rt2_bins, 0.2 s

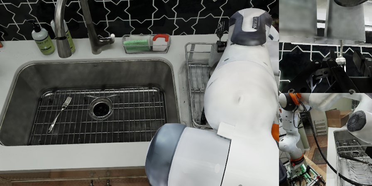R 317 -707 158, 65 -48 -58, 61 79 2, 38. Camera 138 -32 778, 37 -38 -85, -74 -67 -2

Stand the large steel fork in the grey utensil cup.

0 116 144 151 130 129 128 143
